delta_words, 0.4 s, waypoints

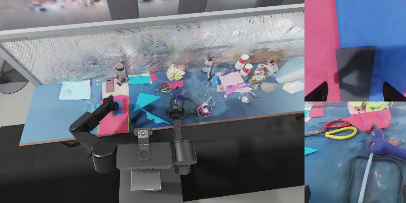R 160 1231 622, -3 35 94, 100 -1 3, 100. L -354 1283 617, 4 100 0, 99 -4 14, 62. Camera 1314, -2 88 48, 100 2 0

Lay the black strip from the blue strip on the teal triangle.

R close 1 L right 1 down 6 tipaway 0 open 1
